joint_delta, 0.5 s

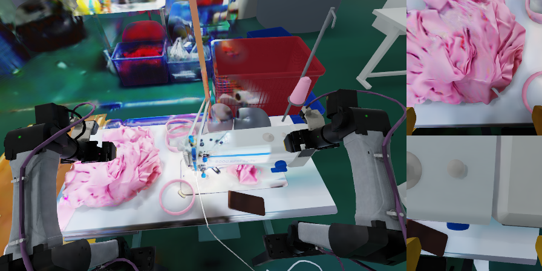R joints -13 74 91 -82 -9 -16, 261 -345 378, 43 6 -90, 8 -100 -3, 93. L joints 12 78 97 -84 5 12, 276 354 392, 44 0 -90, -1 -100 -1, 93. Camera -91 11 907, 62 -3 -78, -8 -100 -3

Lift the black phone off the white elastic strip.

R463386327517303258500
